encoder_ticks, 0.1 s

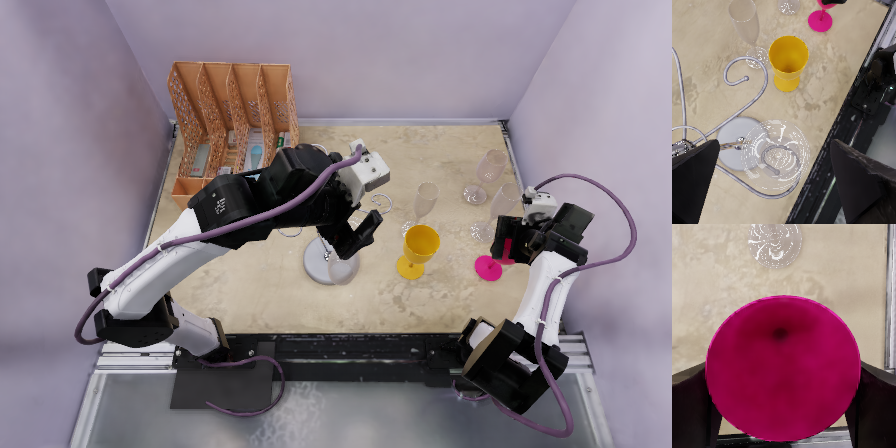R joints -36 59 46 -43 -19 -24, 223 -414 133, 61 -5 -79, -10 -99 -2, 79. L joints -64 85 113 -62 -2 -1, 164 -23 390, 39 -73 -56, -89 -46 -1, 88. Camera -161 11 951, 49 0 -87, 0 -100 0
1633,2717,2569,1559,1829,1777,79,1316,3012,3339,1341,2027,2039,88

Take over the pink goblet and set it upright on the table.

1634,2721,2573,1554,1832,1778,39,1316,3012,3339,1341,2027,2039,89
